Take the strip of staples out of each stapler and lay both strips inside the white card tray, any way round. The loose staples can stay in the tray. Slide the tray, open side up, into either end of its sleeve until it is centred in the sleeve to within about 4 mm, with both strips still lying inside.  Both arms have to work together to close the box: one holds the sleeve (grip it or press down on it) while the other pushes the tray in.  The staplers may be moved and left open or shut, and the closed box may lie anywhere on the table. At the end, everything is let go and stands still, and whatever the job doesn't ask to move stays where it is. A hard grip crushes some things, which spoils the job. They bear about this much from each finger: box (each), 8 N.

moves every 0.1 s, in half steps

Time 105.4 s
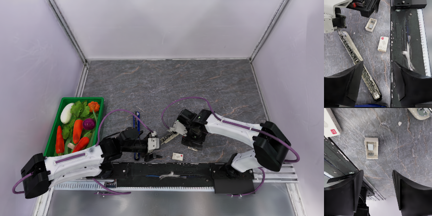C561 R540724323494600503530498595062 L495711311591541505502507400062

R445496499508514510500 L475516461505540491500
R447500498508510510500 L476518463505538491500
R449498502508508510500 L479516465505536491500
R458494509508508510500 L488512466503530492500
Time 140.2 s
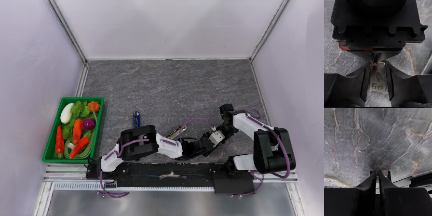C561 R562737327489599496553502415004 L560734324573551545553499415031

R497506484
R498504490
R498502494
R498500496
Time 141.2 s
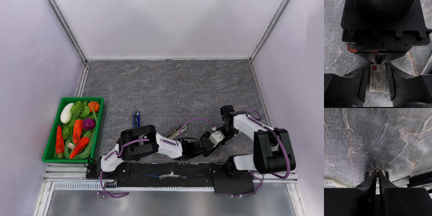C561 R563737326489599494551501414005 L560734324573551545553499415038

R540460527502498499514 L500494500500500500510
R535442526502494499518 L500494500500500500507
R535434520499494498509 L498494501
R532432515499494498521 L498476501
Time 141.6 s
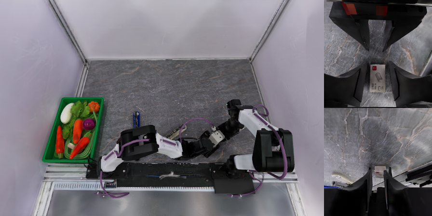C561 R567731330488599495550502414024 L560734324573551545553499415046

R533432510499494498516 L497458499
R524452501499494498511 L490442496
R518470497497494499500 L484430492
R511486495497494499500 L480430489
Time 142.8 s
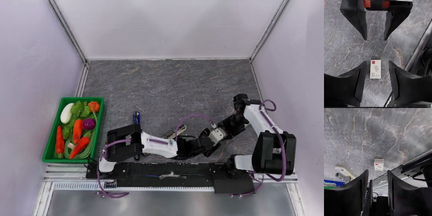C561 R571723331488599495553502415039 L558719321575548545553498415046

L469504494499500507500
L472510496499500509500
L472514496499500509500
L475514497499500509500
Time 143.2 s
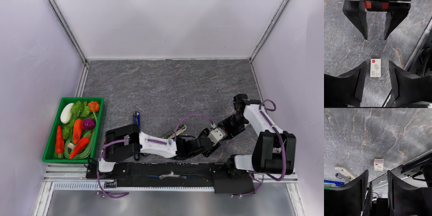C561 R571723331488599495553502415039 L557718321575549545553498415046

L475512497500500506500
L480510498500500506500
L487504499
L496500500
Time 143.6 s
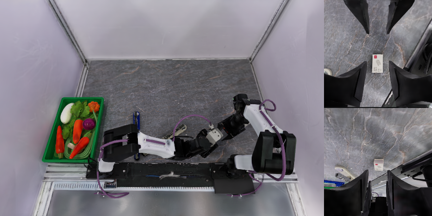C561 R571723331488599494553502415039 L554720320573551545553499415046

hold
hold
hold
hold
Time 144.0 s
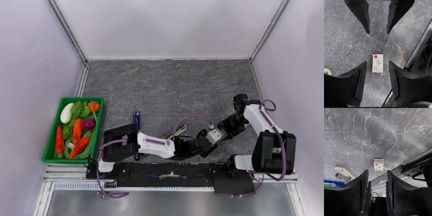C561 R571723331488599494553502415039 L554719321573551545553499415046

hold
hold
hold
hold
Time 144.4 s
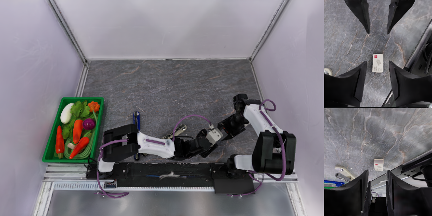C561 R571723331488599494553502415039 L554719321573551545553499415046

hold
hold
hold
hold
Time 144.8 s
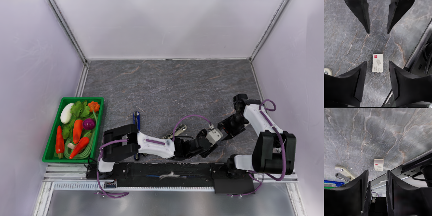C561 R571723331488599494553502415039 L554719321573551545553499415046

done
